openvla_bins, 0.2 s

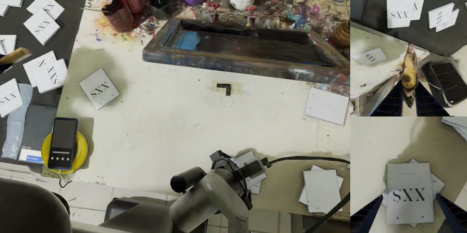R 184 166 820, 51 -6 86, 47 86 -22, 103. L -447 -146 760, 41 -34 84, -52 -85 -10, 21. Camera 875, -7 -20 -98

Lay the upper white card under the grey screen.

128 128 129 128 128 129 254 128 128 128 128 128 128 0
